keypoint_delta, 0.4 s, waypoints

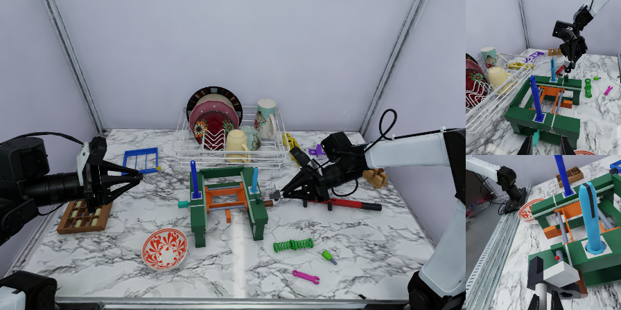R 151 503 446, -93 30 -21, -8 40 91, 9. L -212 393 387, 88 19 43, 42 7 -90, 24. Camera 652, 1 64 77, 100 -2 0

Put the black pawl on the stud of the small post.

R485508502499490501498483485 L500500500503499495500499503
